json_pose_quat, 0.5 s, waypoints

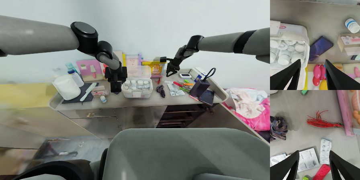R 570 -189 107, 9 25 -96, 96 -26 2, 48. L 399 163 170, 25 10 -96, -13 99 7, 41. Base. Camera 67 61 452, 69 2 -72, 0 -100 -2
{"right": {"position": [0.570, -0.189, 0.107], "rotation": [0.074, -0.786, -0.603, -0.112], "gripper": 0.048}, "left": {"position": [0.399, 0.163, 0.170], "rotation": [0.128, -0.060, 0.989, 0.043], "gripper": 0.041}, "base": [0.000, 0.000, 0.000]}

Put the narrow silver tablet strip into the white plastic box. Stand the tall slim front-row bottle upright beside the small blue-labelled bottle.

{"right": {"position": [0.595, -0.242, 0.074], "rotation": [0.089, -0.803, -0.576, -0.126]}, "left": {"position": [0.417, 0.082, 0.151], "rotation": [0.043, 0.013, 0.999, 0.009], "gripper": 0.042}, "base": [0.000, 0.000, -0.004]}
